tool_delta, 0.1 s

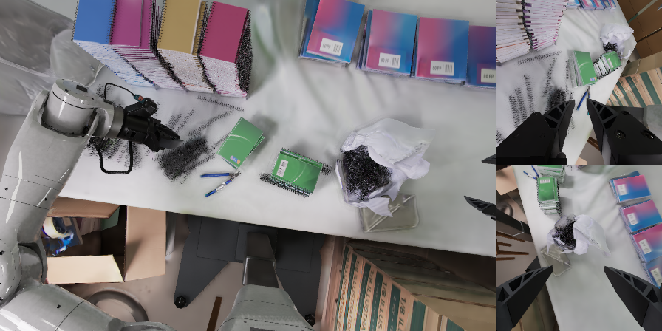R 516 648 -7, -31 94 16, 47 0 88, 90. L -194 760 102, 64 75 -13, 52 -55 -65, 30. Camera 931, -1 100 4, 100 1 0

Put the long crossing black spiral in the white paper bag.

R500500500500500500501 L501498504499499499501
